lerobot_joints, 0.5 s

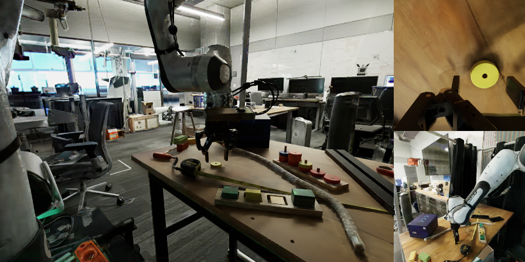R joints -2 19 17 -128 -8 146 -39, 525 151 24, 0 0 -100, -86 50 0, 56. Camera 62 -300 259, 63 75 -21, 76 -65 -2
{"j1.pos": -1.5, "j2.pos": 18.7, "j3.pos": 17.1, "j4.pos": -128.3, "j5.pos": -7.5, "j6.pos": 146.0, "j7.pos": -38.7, "grip.pos": 69}

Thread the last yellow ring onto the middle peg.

{"j1.pos": -1.3, "j2.pos": 19.3, "j3.pos": 16.7, "j4.pos": -129.4, "j5.pos": -8.3, "j6.pos": 147.3, "j7.pos": -38.2, "grip.pos": 69}
